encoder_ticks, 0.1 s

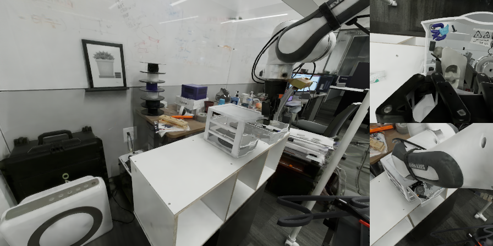R joints 30 5 -39 -128 -1 127 -14, 502 -90 161, -10 -3 -99, -9 100 -2, 35. Camera 274 548 363, 71 -59 -38, -61 -79 8
2384,2103,1605,597,2036,3489,1886,35

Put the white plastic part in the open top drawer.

2377,2096,1604,571,2066,3548,1853,1
